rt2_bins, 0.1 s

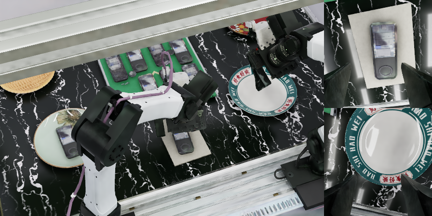R 252 -257 119, 45 14 -88, 29 -96 0, 63. L 213 25 64, 53 -7 -84, -13 -99 0, 78. Camera -522 323 1198, 57 -20 -80, -33 -94 0

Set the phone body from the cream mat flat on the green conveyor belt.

0 128 127 127 128 127 124 68 127 127 126 128 128 128 27
